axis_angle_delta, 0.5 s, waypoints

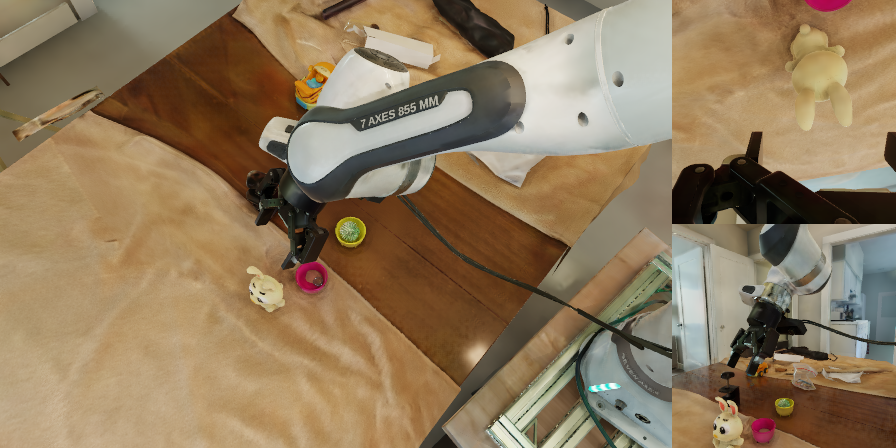R 509 351 182, 6 56 -83, -98 17 4, 88. Camera 186 478 896, 36 -28 -89, -65 -76 -2

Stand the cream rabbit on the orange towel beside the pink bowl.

position: -1.0 -0.7 -0.3; rotation: -0.34 0.94 0.00 1.6; gripper: 8.8
